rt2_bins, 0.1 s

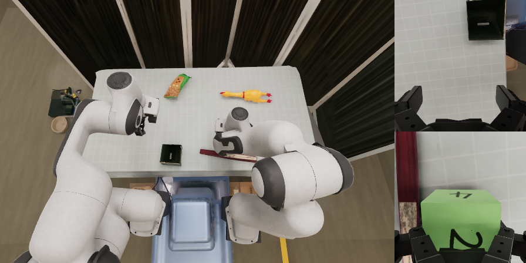R 372 -156 65, -1 -1 -100, 100 -5 -1, 60. L 335 246 320, 0 2 -100, -100 3 0, 85. Camera 27 1 1123, 33 2 -94, 7 -100 1

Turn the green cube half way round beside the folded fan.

0 128 128 126 128 128 127 196 128 128 128 128 128 128 0
